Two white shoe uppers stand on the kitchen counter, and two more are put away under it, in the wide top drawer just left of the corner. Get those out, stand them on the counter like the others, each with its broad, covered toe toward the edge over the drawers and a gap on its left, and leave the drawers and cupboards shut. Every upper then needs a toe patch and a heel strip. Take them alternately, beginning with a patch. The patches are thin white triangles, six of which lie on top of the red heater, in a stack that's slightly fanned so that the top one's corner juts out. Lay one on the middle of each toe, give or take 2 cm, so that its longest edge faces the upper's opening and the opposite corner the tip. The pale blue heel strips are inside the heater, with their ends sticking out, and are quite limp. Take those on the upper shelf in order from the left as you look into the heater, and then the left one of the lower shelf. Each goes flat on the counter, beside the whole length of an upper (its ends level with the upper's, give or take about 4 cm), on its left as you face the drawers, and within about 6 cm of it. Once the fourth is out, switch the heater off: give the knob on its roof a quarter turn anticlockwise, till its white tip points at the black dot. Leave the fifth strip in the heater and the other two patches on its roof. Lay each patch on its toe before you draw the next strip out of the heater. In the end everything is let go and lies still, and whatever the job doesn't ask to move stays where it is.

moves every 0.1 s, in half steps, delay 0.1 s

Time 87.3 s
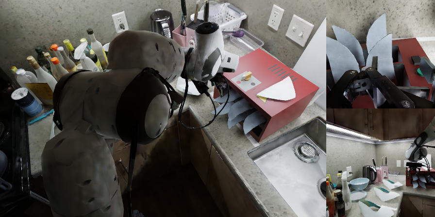C552 R540686405521597512459497591065e469576305

R504494455499488497500
R504494455499488497500
R503494457499488496500
R496496461497490497500
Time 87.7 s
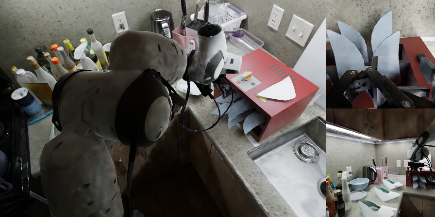C552 R542686403521597513456497590065e469575304

R492498466497492497500
R489498469496494499500
R488498471498494499500
R488498471
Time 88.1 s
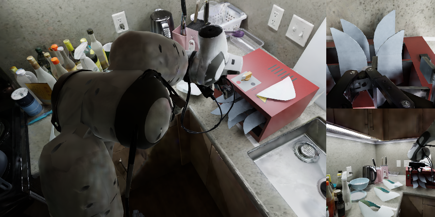C552 R543685402522597514455498589065e470575303

R488498471
R490498474
R490498480
R494500487
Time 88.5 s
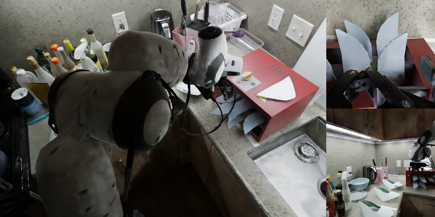C552 R542685400522597514453498588065e469573302

R495502496
hold
R501504504
R503502505
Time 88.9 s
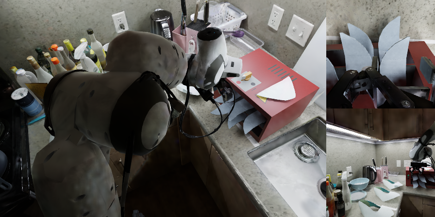C552 R541685398521597514452498588065e469572300

R505502504
R505502504
R505502504
R505502504
R505502504
R505502504
R509518505
R512534508
R515552511
R517564512500502500500
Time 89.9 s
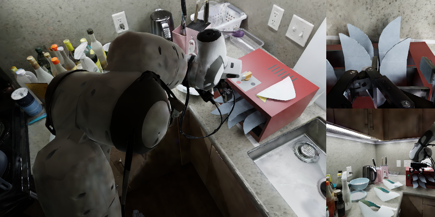C552 R541687398522597513452499588065e469573301

R516568516
R515570518
R511548518
R507528517
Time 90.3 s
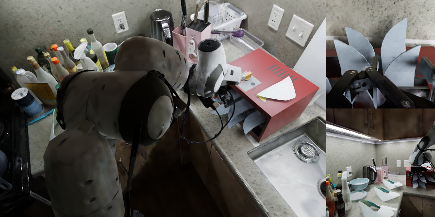C552 R544696398523596512453500588065e470577306

R503510516
R500500513
R499498510503502505460
R498500506501502504460
